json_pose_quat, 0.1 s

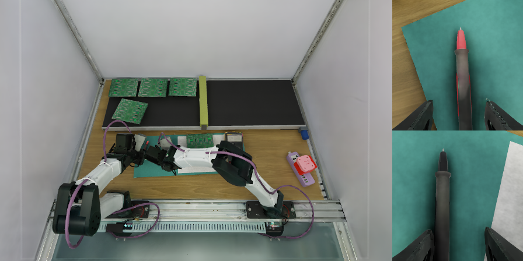R 244 125 21, 56 7 -83, 32 -94 14, 42. L 256 274 32, 54 -12 -83, -31 -95 -6, 41. Camera -164 7 950, 51 0 -86, 0 -100 0
{"right": {"position": [0.244, 0.125, 0.021], "rotation": [0.020, 0.939, 0.179, 0.292], "gripper": 0.042}, "left": {"position": [0.256, 0.274, 0.032], "rotation": [0.016, 0.945, -0.157, 0.287], "gripper": 0.041}}

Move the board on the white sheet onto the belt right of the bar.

{"right": {"position": [0.240, 0.107, 0.083], "rotation": [0.102, 0.900, 0.260, 0.334], "gripper": 0.047}, "left": {"position": [0.269, 0.282, 0.082], "rotation": [-0.043, 0.917, -0.235, 0.319], "gripper": 0.046}}
